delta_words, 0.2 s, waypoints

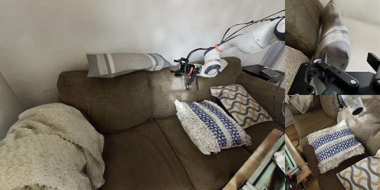R 245 319 865, -99 -9 4, 8 -98 -19, 89. Camera 937, 3 57 82, 100 -6 0

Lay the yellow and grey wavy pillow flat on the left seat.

R right 40 down 1 near 12 tipaway 1 ccw 1 tipright 4
